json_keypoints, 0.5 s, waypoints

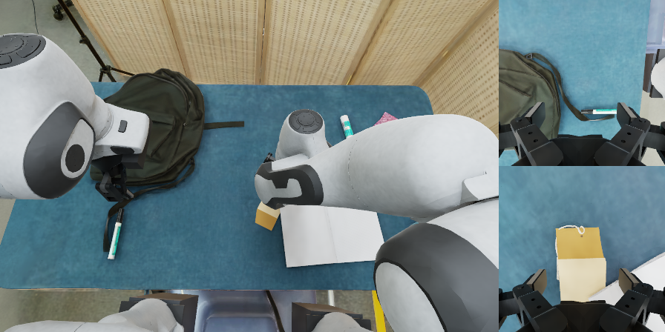R 435 -95 40, 0 0 -100, -40 -92 0, 85. L 324 259 292, -4 -2 -100, -100 -4 4, 85. Camera 132 7 835, 39 1 -92, 7 -100 2
{"right": {"points": [435.8, -94.4, 159.5, 456.3, -46.7, 39.3, 414.1, -142.8, 39.7]}, "left": {"points": [328.4, 261.6, 411.7, 271.3, 257.2, 293.9, 376.1, 261.3, 289.7]}}

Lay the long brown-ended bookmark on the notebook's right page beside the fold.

{"right": {"points": [434.8, -93.2, 130.8, 454.9, -45.4, 10.5, 413.7, -141.9, 11.0]}}
